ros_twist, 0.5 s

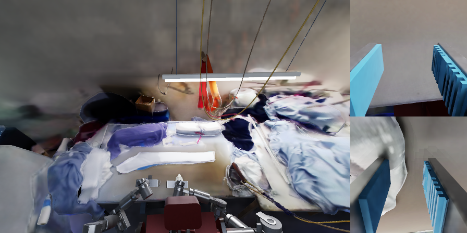R 386 11 30, 31 11 -94, 1 99 11, 26. L 381 178 89, 31 -9 -95, -7 -100 7, 38. Camera -69 24 1249, 70 -3 -71, -4 -100 0

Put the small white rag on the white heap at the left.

right_twist: {linear: {x: -0.002, y: -0.112, z: 0.086}, angular: {x: 0.00, y: 0.00, z: 0.00}}
right_gripper: {position: 0.026}
left_twist: {linear: {x: 0.001, y: -0.092, z: -0.009}, angular: {x: -0.06, y: 0.01, z: -0.03}}
left_gripper: {position: 0.036}
